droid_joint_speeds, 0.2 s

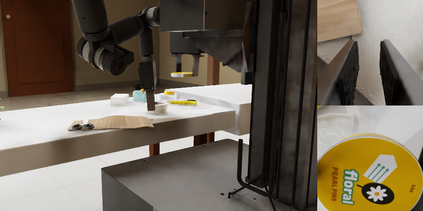R joints 154 -97 35 87 57 -122 -20, 355 -171 150, 1 0 -100, -100 -10 -1, 85. L joints -118 -113 161 -82 -24 108 -133, 300 33 45, -4 -6 -100, 80 -60 0, 15. Camera -644 644 265, 81 -55 -19, -56 -83 0

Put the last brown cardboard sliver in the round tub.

[0.00, 0.00, 0.00, 0.00, 0.00, 0.00, 0.00, 0.14, 0.08, -0.01, -0.02, -0.03, 0.09, 0.03, 0.03, 0.83]
